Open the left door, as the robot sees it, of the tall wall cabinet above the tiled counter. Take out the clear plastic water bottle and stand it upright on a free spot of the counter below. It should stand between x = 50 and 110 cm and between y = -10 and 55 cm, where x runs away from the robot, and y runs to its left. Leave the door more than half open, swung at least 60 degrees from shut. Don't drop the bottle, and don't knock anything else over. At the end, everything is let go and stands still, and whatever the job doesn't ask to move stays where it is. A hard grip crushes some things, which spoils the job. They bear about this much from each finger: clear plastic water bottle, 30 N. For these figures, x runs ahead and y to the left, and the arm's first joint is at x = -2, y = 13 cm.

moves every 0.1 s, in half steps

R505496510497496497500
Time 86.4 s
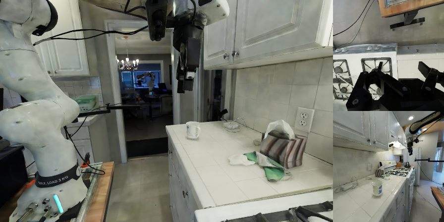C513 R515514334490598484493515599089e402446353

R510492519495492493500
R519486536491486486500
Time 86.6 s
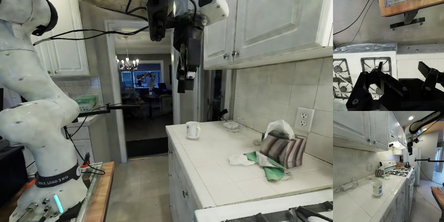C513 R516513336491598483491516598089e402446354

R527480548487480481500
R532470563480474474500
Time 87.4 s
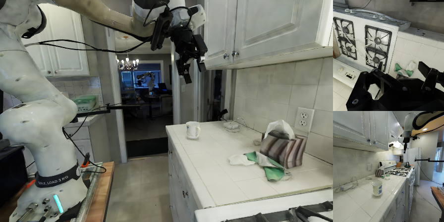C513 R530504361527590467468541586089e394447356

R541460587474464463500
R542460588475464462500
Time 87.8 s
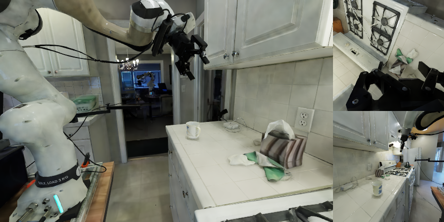C513 R537498375549579464462557573089e392447357

R544458587476464463500
R544458589476464463500
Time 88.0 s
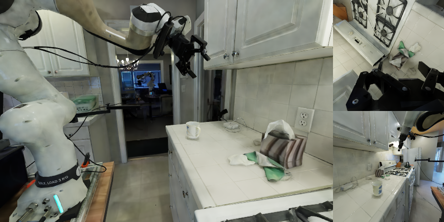C513 R541495382560572465460565565089e392447357

R545458591476464463500
R546458593476464463500
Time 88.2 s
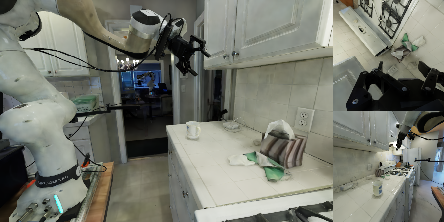C513 R544492389569564467461572557089e392447358

R550460595476464463500
R554462593477464466500
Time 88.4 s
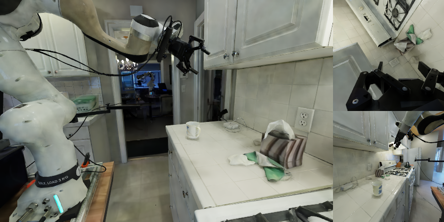C513 R547489397578555470463579549089e393447359

R557464593477464466500
R558462594477464466494
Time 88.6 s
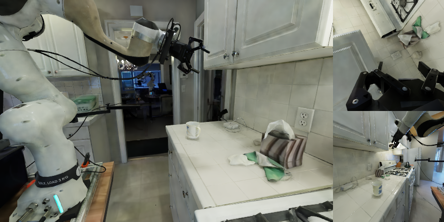C513 R550487404585546475465585540089e394447361

R561458597478464465494
R566454601478462465489
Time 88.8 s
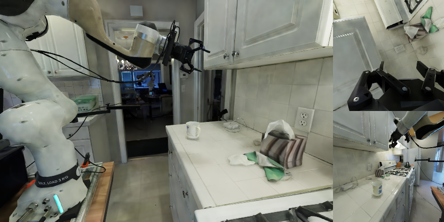C513 R553484411591537480470590531083e397447362

R567452602479462466494
R569452603479462466489
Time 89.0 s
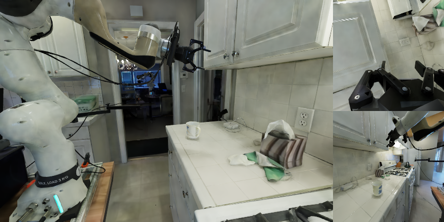C513 R557481418595528487476594522077e400446363

R569452606479462466495
R568454605481462467490
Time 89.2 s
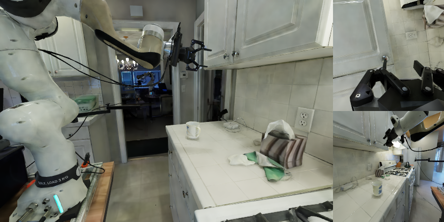C513 R560478425598518495483597514071e405447364

R566456604482462469495
R560460593484466473489
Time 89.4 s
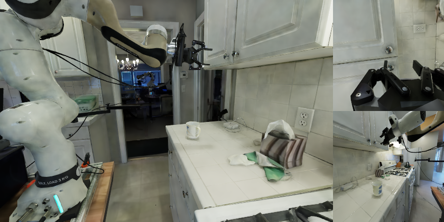C513 R564476432599510503490599507067e410447365

R555464580486470477493
R544470565490478484495
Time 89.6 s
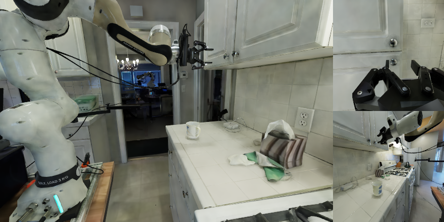C513 R566474436600505508494600503060e413447366

R536476553495482488500
R524482537498486493500
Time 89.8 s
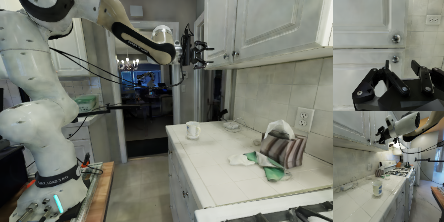C513 R569473440599502512498600500061e417448366

R517486526498490496500
R511488518500494497500
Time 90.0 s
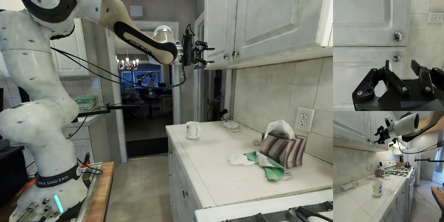C513 R570472441599501514499600500061e418448366

R508490512
R506490511
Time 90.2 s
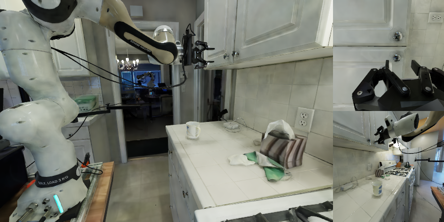C513 R570472441599501514499600499061e418448366

R506490511
R506492508
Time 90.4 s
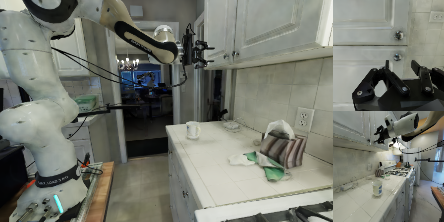C513 R570471442599500515500600500061e419448366

R505496507
R503500503
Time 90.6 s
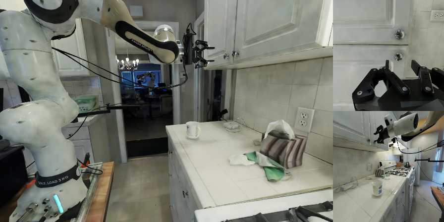C513 R570471442599500515500600500061e419448367

hold
hold
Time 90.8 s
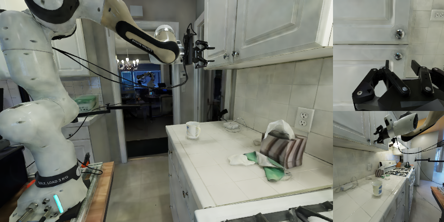C513 R571471443599500516500600500061e420448367

hold
hold
